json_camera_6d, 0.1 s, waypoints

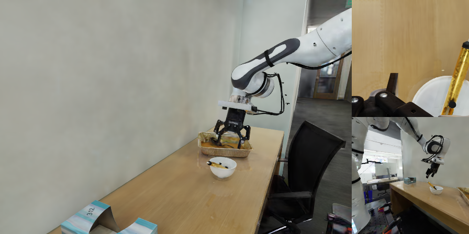R 222 126 885, -29 95 -14, -83 -17 53, 87. Camera 499, 1 -97 -23
{"arm": {"position": [0.222, 0.126, 0.885], "rotation": [-0.475, -0.269, -0.838, -0.832, -0.172, 0.527], "gripper": 0.087}}

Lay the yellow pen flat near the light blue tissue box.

{"arm": {"position": [0.204, 0.139, 0.925], "rotation": [-0.584, -0.300, -0.754, -0.751, -0.154, 0.642], "gripper": 0.087}}
